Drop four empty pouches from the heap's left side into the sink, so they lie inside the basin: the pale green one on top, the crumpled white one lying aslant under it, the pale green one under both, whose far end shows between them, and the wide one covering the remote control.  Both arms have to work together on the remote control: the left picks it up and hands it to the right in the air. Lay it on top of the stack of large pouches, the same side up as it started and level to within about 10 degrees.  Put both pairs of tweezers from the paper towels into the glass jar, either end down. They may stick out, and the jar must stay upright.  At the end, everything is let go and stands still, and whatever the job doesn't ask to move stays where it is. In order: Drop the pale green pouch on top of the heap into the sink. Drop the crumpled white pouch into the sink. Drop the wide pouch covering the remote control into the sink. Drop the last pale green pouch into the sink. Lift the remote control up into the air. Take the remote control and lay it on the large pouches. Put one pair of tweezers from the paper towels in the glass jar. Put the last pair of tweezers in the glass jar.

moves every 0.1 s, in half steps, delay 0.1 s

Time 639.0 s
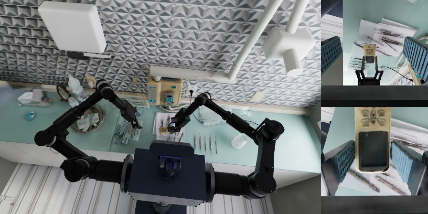C556 R521790397458591494484499599048 L470754392537593507481499598082

R627526617498554502490
R694540649498574502490
R755550652498586500490
R797556630498590500490
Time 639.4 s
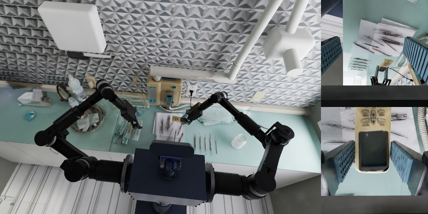C556 R553796423458590512529501596048 L470754392537593508482499598082

R813556592500586498490
R795548550500576496490
R739536517502560496490
R649520503502536498490
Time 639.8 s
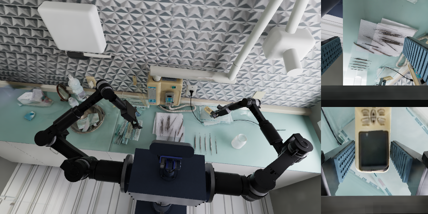C556 R622808441476591535582500557048 L470754392537593508482499598082

R556508498500512500490
R508502499
hold
hold
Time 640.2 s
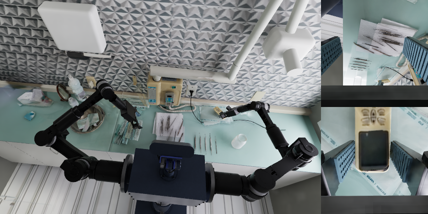C556 R629809441478591536585500553048 L470754392537593508482499598082

hold
R500502500
R500504500
R500504500
R500504500
R500506500
R500506500
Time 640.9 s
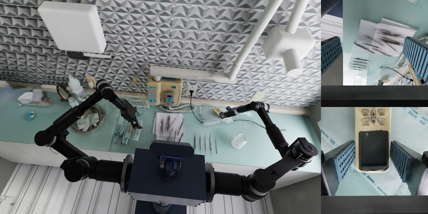C556 R629810441478591536585500553048 L470754392537593508482499598082

R500506500
R500504500
R500504500
R500506500
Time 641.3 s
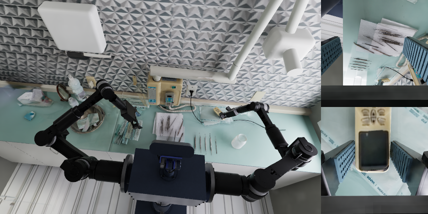C556 R629811441478591536585500553048 L470754392537593508482499598082

R500506500
R500504500
R500504500
R500506500
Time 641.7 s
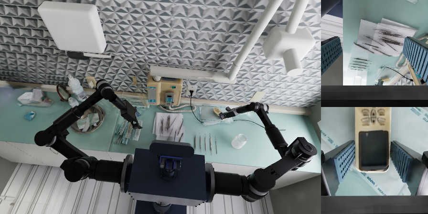C556 R629812441478591536585500553048 L470754392537593508482499598082

R500506500
R500504500
R500504500
R500506500
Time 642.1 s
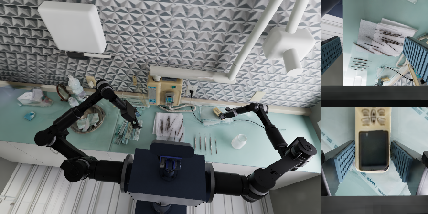C556 R629813441478591536585500553048 L470754392537593508482499598082

R500506500
R500506500
R500504500
R500504500
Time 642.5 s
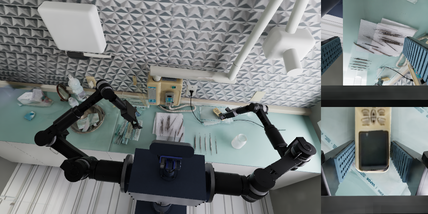C556 R629814441478591536585500553048 L470754392537593508482499598082

R500506500
R500506500
R500500500
R500500500
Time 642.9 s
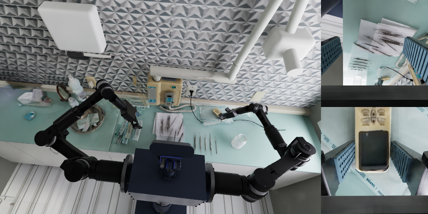C556 R629814441478590536585500553048 L470754392537593508482499598082

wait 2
R500500500500500500517
R500500500500500500517
R510462485500500500514
R519424470500500500505
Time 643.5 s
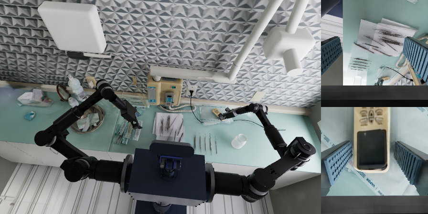C556 R629813440477590536585500553060 L470754392537593508482499598082

R475422470501486490500
R429434471502472482500
R409438473502468480493
R411438473502468478493
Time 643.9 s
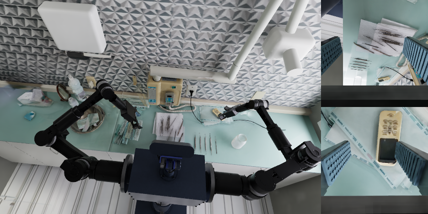C556 R620798433481592534577493564061 L470754392537593508482499598082

R409438473504466479486
R409438473504468479486
R411438473502468480486
R409438473502468480486
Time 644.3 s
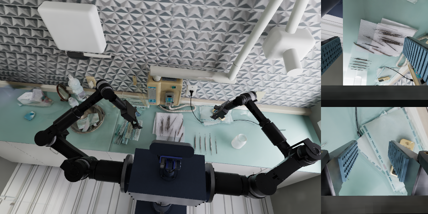C556 R600786427487594531557481580040 L470754392537593508482499598082

R448464485503482488486
R486490497502494496489
hold
hold
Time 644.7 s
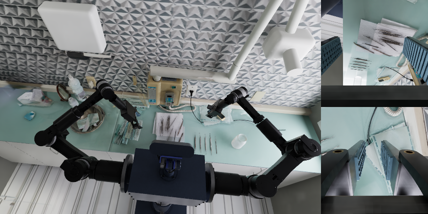C556 R591779424491595531546476586022 L470754392537593507482499598082

hold
R500508500500496496500
R493530495499484486500
R485558490497468474500
R474580485496454464500
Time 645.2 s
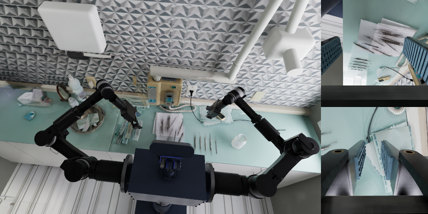C556 R590784424496595530536473590022 L470754392537593507482499598082

R462592482495442456500
R448594479495432452500
R431590475495426450500
R413582473497424452500
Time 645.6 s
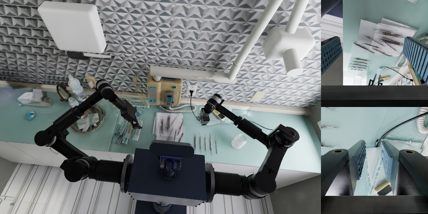C556 R580805419518594530473475593022 L470754392537593507482499598082

R397568473499422456500
R384552470502426462500
R378534466503432468500
R384520466503440474500
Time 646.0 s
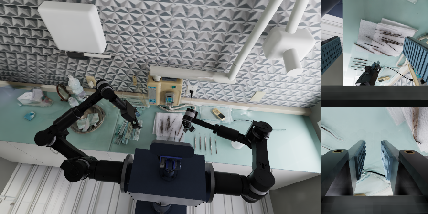C556 R560816414525587542427489567022 L470754392537593507482499598082

R396508469506452479500
R419502474505466485500
R452500483503482492500
R481500494502494498500
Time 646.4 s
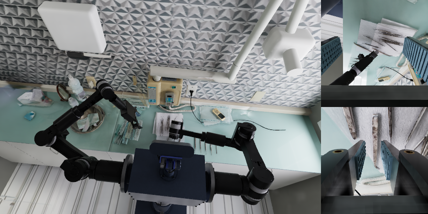C556 R540818408522582553408499540022 L470754392537593507482499598082

R496500498
hold
hold
hold
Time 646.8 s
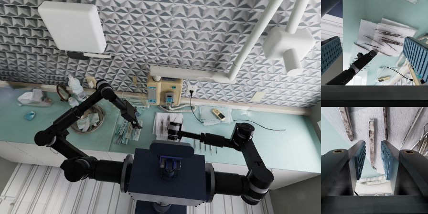C556 R539818408522582553408500539022 L470754392537593507482499598082

hold
R500500500500500500495
R502502502500500500495
R502504502
R502504502
R502504502500502500500
